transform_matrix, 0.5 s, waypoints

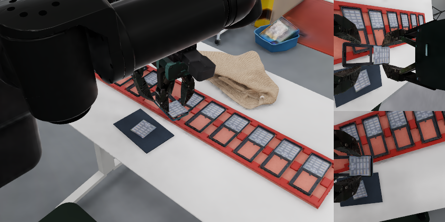R 416 -54 75, -1 0 -100, -96 26 1, 47. L 433 10 63, -18 -68 -71, -97 26 0, 54. Camera -182 -559 763, 55 49 -67, 67 -75 0
right matrix: -0.262 -0.965 -0.008 0.416 -0.965 0.262 -0.002 -0.054 0.004 0.007 -1.000 0.075; gripper: 0.047
left matrix: -0.179 -0.966 -0.185 0.433 -0.682 0.257 -0.684 0.010 0.709 0.003 -0.705 0.063; gripper: 0.054

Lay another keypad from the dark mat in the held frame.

right matrix: -0.261 -0.965 -0.006 0.416 -0.965 0.261 -0.002 -0.054 0.003 0.005 -1.000 0.074; gripper: 0.062
left matrix: -0.179 -0.967 -0.183 0.433 -0.682 0.256 -0.685 0.009 0.709 0.002 -0.705 0.063; gripper: 0.040
